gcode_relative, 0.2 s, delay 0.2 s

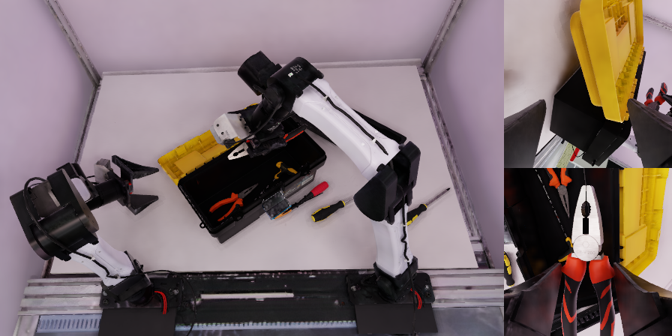R 297 5 235, 0 45 -89, 85 48 24, 59. L 277 297 74, 60 -67 -43, 44 -17 88, 88. Camera -199 -9 956, 51 3 -86, -1 -100 -4

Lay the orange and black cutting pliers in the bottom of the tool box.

T1 G91 G1 X-3.8 Y5.3 Z-0.5 A0.4 B0.5 C0.9 S18.4
T2 G91 G1 X0.0 Y0.0 Z0.0 A0.0 B0.0 C0.0 S88.3
